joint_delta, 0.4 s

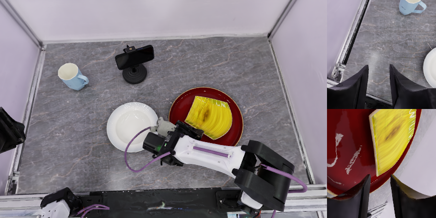R joints 60 101 60 -53 50 9, 229 -149 77, 63 -40 -66, 51 -42 75, 33. L joints 21 47 73 -61 0 0, 202 381 305, 76 29 -59, 35 -94 -1, 33. Camera 11 -26 848, 39 0 -92, -3 -100 -1

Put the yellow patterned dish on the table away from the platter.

R496522495491508486501 L500500500500500500499
